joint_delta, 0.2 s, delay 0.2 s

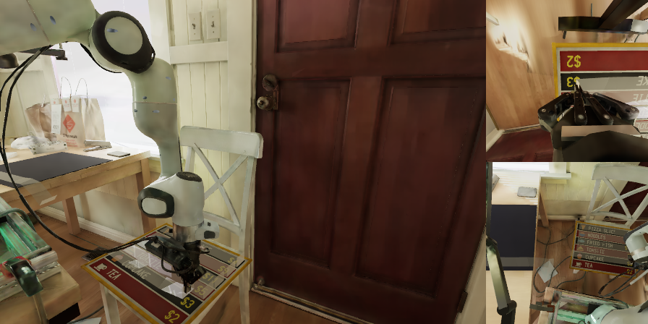R joints -19 72 -4 -111 42 179 -62, 357 -225 -239, -11 0 -99, -3 100 1, 2. Camera -20 -708 325, 77 57 -29, 59 -81 -1

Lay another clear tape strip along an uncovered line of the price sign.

R492524481533488482490498
